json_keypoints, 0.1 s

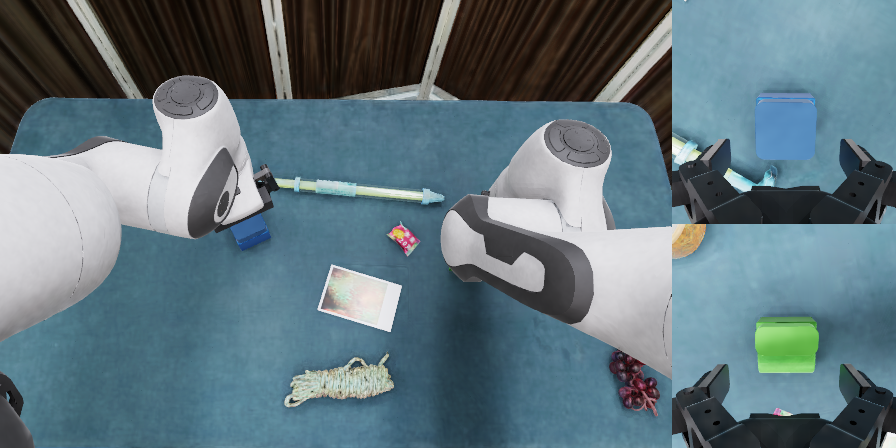R 438 -249 102, 0 0 -100, -98 20 0, 85. L 470 176 105, 0 0 -100, -50 86 0, 85. Camera 168 -1 854, 36 1 -93, 5 -100 1
{"right": {"points": [438.1, -248.6, 221.9, 489.2, -259.4, 101.8, 386.4, -238.2, 102.0]}, "left": {"points": [470.1, 175.7, 224.7, 443.5, 221.1, 104.8, 496.2, 130.4, 104.6]}}

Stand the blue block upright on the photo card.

{"right": {"points": [438.6, -248.4, 221.8, 490.0, -259.0, 101.8, 387.2, -238.1, 101.8]}, "left": {"points": [471.2, 176.3, 221.6, 444.4, 221.5, 101.7, 497.1, 130.8, 101.6]}}
